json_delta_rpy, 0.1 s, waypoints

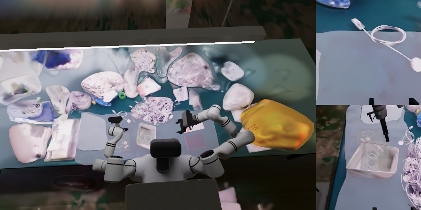R 283 -128 220, 6 53 -84, 100 0 7, 63. L 359 296 12, 37 4 -93, 6 -100 -2, 64. Camera -142 33 1376, 46 -2 -89, -5 -100 0

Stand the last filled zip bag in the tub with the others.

{"right": {"position": {"x": -0.1, "y": 0.2, "z": 0.0}, "rotation": {"roll": 0.0, "pitch": 0.0, "yaw": -0.1}, "grip": 1.00}, "left": {"position": {"x": -18.4, "y": 0.4, "z": 0.9}, "rotation": {"roll": 0.3, "pitch": -0.1, "yaw": 0.0}}}
